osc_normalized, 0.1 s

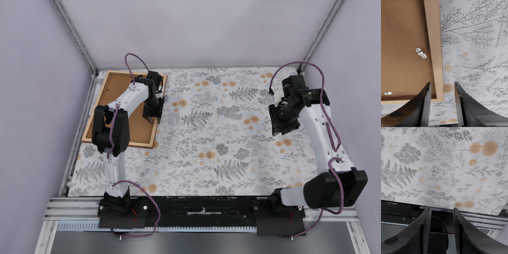R 245 -291 204, 25 5 -97, 19 -98 0, 30. L 380 203 63, 13 -3 -99, -11 -99 2, 30. Camera -158 19 959, 49 2 -87, 1 -100 -2

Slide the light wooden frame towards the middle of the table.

[0.000, 0.000, 0.000, 0.000, 0.000, 0.000, 0.31, 0.003, -0.001, 0.002, 0.002, -0.002, 0.004, 0.31]
